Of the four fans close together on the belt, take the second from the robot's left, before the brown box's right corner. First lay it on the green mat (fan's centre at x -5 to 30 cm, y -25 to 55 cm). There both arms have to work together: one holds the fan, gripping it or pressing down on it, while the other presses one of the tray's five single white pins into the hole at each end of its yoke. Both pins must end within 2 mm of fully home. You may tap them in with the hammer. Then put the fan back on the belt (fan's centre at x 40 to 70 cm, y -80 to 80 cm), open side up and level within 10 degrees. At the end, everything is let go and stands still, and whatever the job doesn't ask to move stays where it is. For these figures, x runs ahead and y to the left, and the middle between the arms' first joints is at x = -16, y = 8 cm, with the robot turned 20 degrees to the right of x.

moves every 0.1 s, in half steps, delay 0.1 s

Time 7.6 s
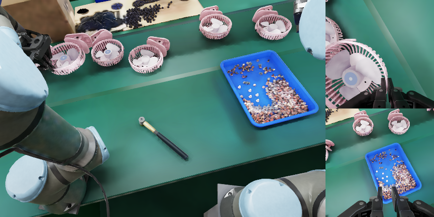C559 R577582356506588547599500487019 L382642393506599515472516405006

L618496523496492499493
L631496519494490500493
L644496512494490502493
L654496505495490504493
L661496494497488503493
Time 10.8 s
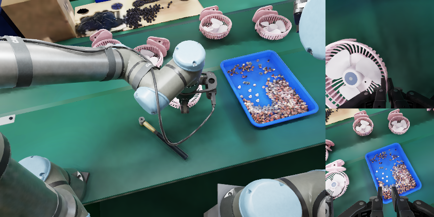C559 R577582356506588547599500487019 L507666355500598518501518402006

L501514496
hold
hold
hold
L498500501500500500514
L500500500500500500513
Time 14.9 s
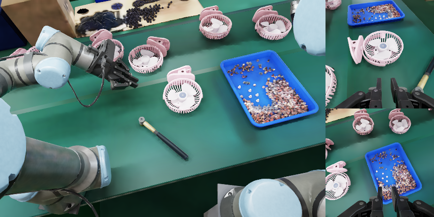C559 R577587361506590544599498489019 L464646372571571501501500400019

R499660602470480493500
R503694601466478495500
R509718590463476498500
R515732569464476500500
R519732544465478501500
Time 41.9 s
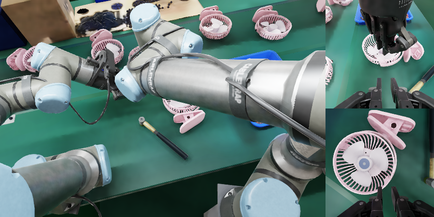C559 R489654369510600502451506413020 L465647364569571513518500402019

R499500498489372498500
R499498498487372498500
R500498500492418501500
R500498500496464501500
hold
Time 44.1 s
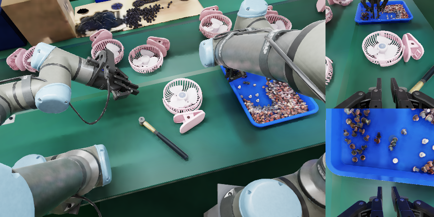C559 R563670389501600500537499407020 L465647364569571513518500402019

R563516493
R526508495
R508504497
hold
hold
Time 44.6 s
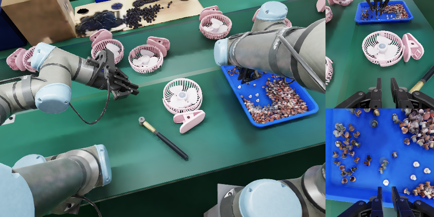C559 R571672388501600500538500407020 L465647364569571513518500402019

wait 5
R500518500
R500552500
R501566497
R501544497
R500514500
hold
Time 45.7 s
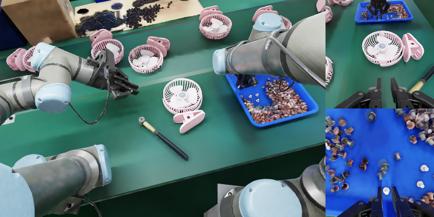C559 R572680388500600500538500407020 L465647364569571513518500402019

hold
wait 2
R501498502501500502480
R500498500501500502480
R500498500500500500481
R500500500500500500495
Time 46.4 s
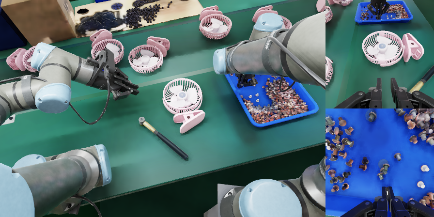C559 R571680388500600500538500407005 L465647364569571513518500402019

R502500499500500500495
R500498500500500500495
hold
hold
R494480502
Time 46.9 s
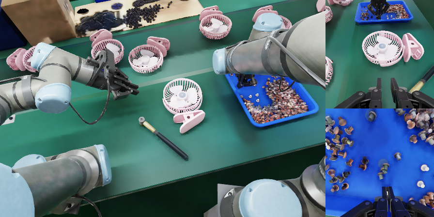C559 R571680388500600500538499407005 L465647364569571513518500402019

R480434505
R461376503
R450338496
R452340484
R468384481
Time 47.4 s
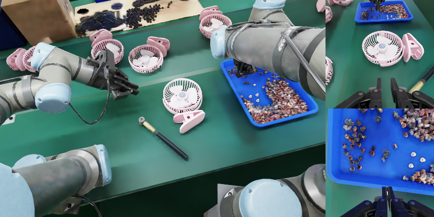C559 R564655388500600500538500407005 L465647364569571513518500402019

R485444488
R497486497
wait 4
R490504501501496502495
R467512509503490509495
R432526519505480520495
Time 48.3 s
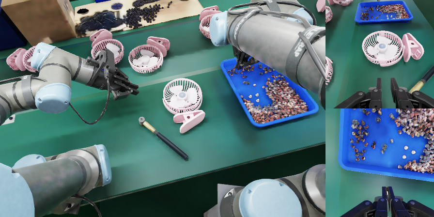C559 R560648387499600501540501408005 L465647364569571513518500402019

R399538526508472531495
R367544526511462539495
R343542524517456545495
R326536515521448550495
R317528501525444555495
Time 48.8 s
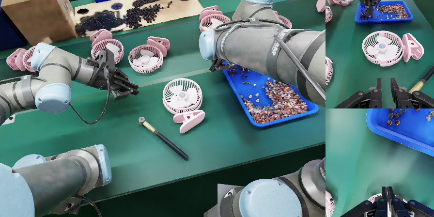C559 R530657392468594506561526425005 L465647364569571513518500402019

R315516485526438557495
R321504466530438557495
R333490449533438559495
R352480432535442558495
R372472423534444556495
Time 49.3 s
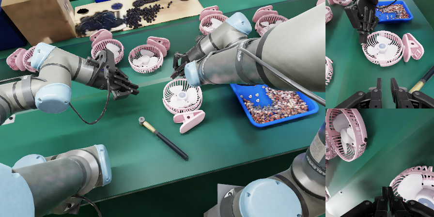C559 R491657385427569500565569469005 L465647364569571513518500402019

R398468417530450551495
R420466420528456545495
R443468426524464538495
R461476441519474530495
R478486461510484518495
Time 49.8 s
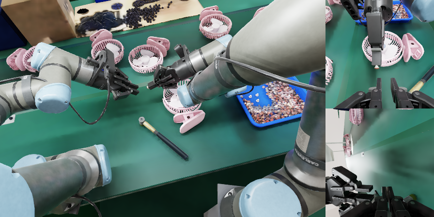C559 R473650368410542485542591504005 L465647364569571513518500402019

R492494482504494507495
R498498494
hold
hold
hold
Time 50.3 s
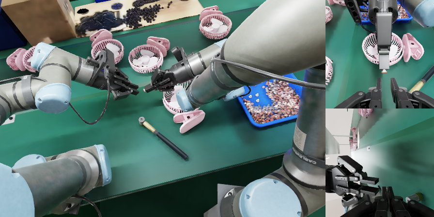C559 R472649366410539483539592507005 L465647364569571513518500402019

hold
L505506502
L519520506500502500500
L533532510500504500500
L534532507
L518518502
L506506498
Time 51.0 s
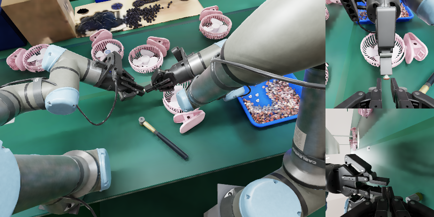C559 R472649366410539483539592507005 L470651366570571512517500401019

hold
hold
hold
L498500501503500501480
L498498501503500501480
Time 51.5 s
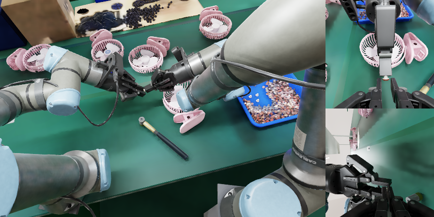C559 R472649366410539483539592507005 L470652366570571512517500401019

L500498500500500500480
L500500500500500500489
L500500500500500500489
L501500502500502500489
R500500500500500500515
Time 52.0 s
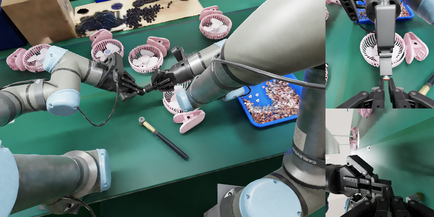C559 R472649366410539483539592507005 L470651366569571512517501401011

R501500502500500500515
R507490502500500500515
R513480502
R518470502
R518472502
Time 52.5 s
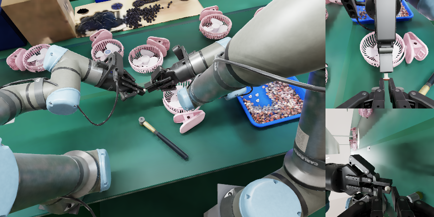C559 R474646366410540483539592507020 L470651366570571512516501401011

R514478504
R507488502
R503496501
hold
hold
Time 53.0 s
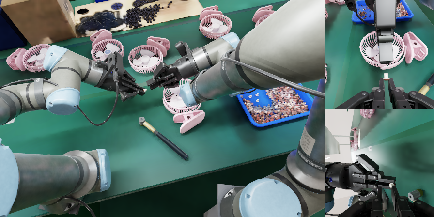C559 R476644366410539483539592507020 L470651366570571512516501401011

hold
R501502502
R506512511501502491500
R512526521504506480500
R524538532505508466500
R536546536507508459500
R553550537509506451500
R569550534510506444500
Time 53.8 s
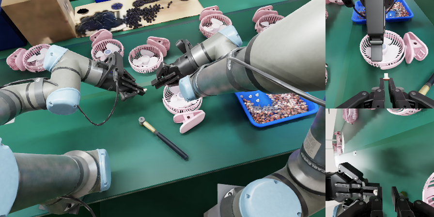C559 R482652373422561490561579508020 L470651366570571512516501401011

R587544527511504439500
R602534520511502439500
R614522512508498438500
R620508506509496440500
R621496501508494442500
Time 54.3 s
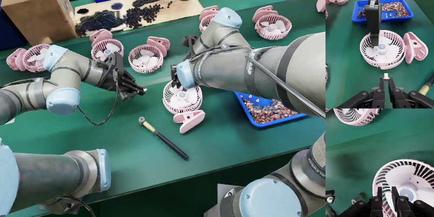C559 R505660377460591496591541512020 L470651366570571512516501401011

R615488497506492449500
R597482494505492458500
R576482493504492467500
R546488497502496480500
R519494500501498491500
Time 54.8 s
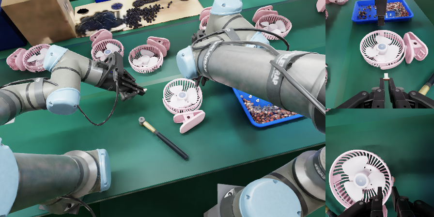C559 R526657376490599498598510518020 L470651366570571512516501401011

R504498501
hold
hold
hold
R497526503
R491572505500498500500
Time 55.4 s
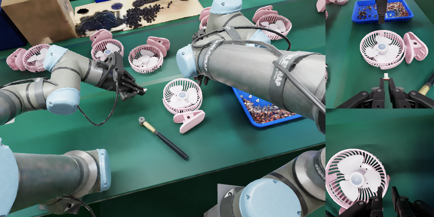C559 R526657376490600499598510518020 L470651366570571512516501401011

R489592506
R494562500
R498518501
hold
hold
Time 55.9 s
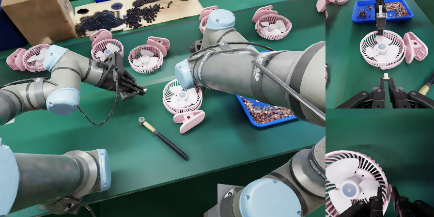C559 R525668376491600498598510519020 L470651366570571512516501401011

hold
R498500501500500500480
R500500500500500500480
R500500500500500500481
R500500500500500500495
R500500500500500500495
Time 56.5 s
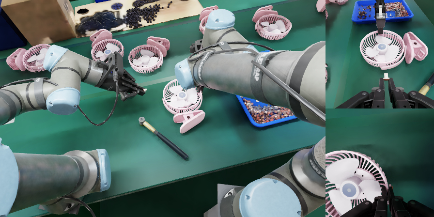C559 R525668376491600498598510519006 L470651366570571512516501401011

R500500500500500500495
L503508497498500505490
L511528496491500518490
L524554496484502535490
L535570503483500548490
L544572510488496551490
L543562515496492546490
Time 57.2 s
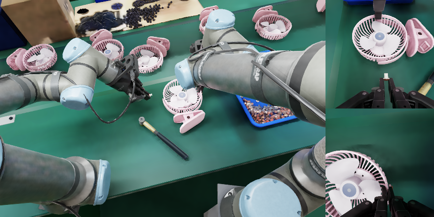C559 R525668376491600498598510519006 L475662366549587504516496401011

L534542512501494529490
L517520507503498514490
L505504502
hold
hold
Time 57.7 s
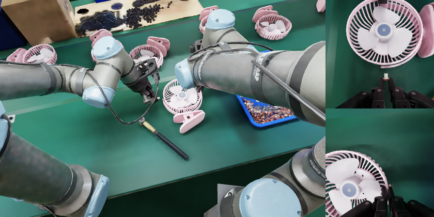C559 R525668376491600498598510519006 L480668367537593506519498402011

hold
L501512502
L501536502499502503490
L503548501
L501534497
L499512498
hold
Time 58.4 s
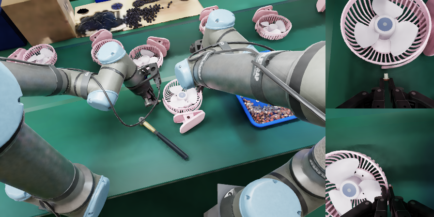C559 R525668376491600498598510519006 L480674368536593505518498402011

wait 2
L506502500
L518502504
L525502506
L516500505
L506500500
hold
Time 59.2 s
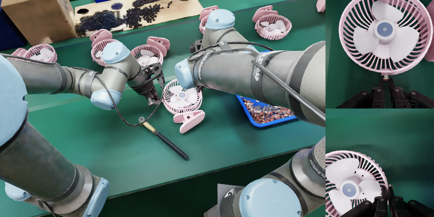C559 R525668376491600498598510519006 L483674368536593505518498402011

hold
hold
L503500501
L509500501
L511500502
L507500502
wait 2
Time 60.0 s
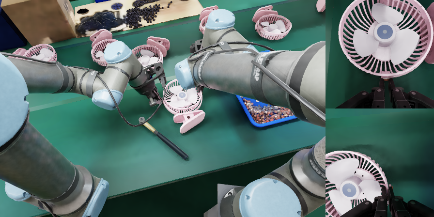C559 R525668376491600498598509519006 L484674369536593505518498402011

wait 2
L500500500500500500514
L500500500500500500509
L491490499500500500509
L484482497
L477474495
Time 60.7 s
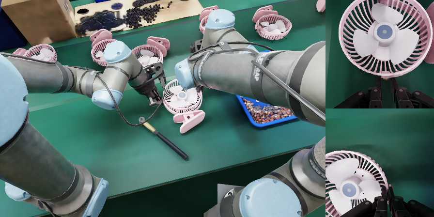C559 R525668376491600498598509519006 L483673369536593505518498402019

L477476495
L477474495
L479478494
L488486496
L493496498
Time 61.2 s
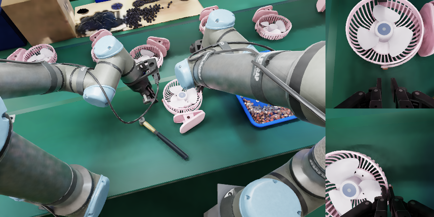C559 R525668376491600498598510519006 L479668368536593505518498402019

hold
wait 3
R499482522
R500442568
R503404609
R508408599
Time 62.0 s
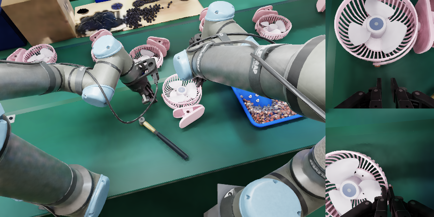C559 R525660386491600499598510519006 L479668367536593505518498402019

R507450551
R504488511
hold
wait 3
R503498520500506500494
R511490575500524500494
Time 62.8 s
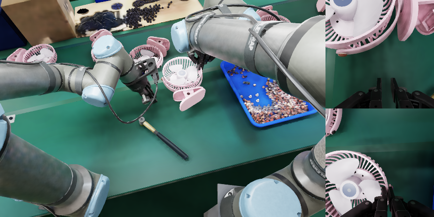C559 R526653393491600498598510519006 L479668367536593505518498402019

R526482643500546500494
R546482691500562500494
R561490699500566500494
R567498672500560500494
R551502618500542500494
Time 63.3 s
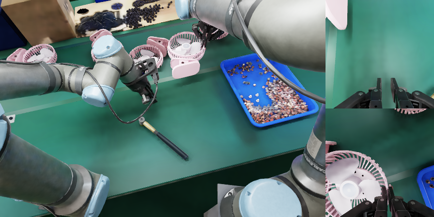C559 R536651431491600503597510476006 L479668367536593505518498402019

R527502554500520500494
R507500515
hold
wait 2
R501534510
R505602526
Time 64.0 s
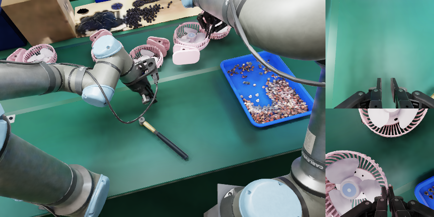C559 R539652438491600503594510468006 L479668367536593505518498402019

R507632532
R506592519
R502530506
hold
hold
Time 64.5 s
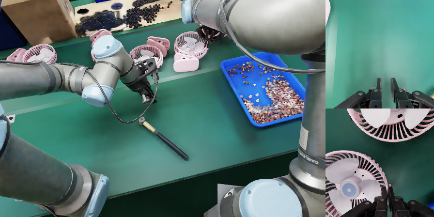C559 R540668442491600503594510468006 L479668367536593505518498402019

hold
R500500500498500501514
R500500500498500501514
R500500500500500500514
hold
hold
